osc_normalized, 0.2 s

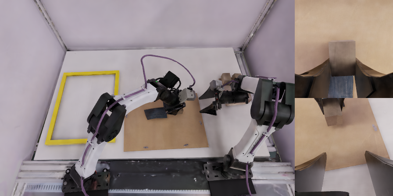R 309 -250 70, 15 93 -35, 99 -16 -2, 73. L 301 -119 47, -6 -61 -79, -100 2 7, 39. Camera -98 30 856, 51 -1 -86, -7 -100 -3

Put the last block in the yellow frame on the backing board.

[0.003, -0.004, -0.003, 0.000, 0.000, 0.000, -0.70, -0.028, -0.014, -0.107, 0.020, 0.015, -0.020, 1.00]
